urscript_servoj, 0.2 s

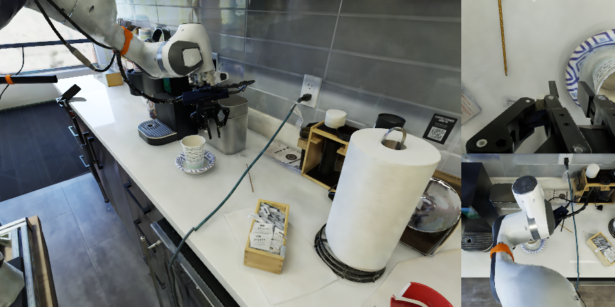R joints 6 22 2 -101 -14 127 -39, 671 53 146, 10 -16 -98, -80 57 -18, 28. Camera 260 -571 539, 52 67 -53, 80 -61 1
servoj([0.0962, 0.3774, 0.0396, -1.7550, -0.2424, 2.2102, -0.6836])
rq_move(174)

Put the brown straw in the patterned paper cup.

servoj([0.0596, 0.5064, 0.0460, -1.5846, -0.2052, 2.1314, -0.7691])
rq_move(173)
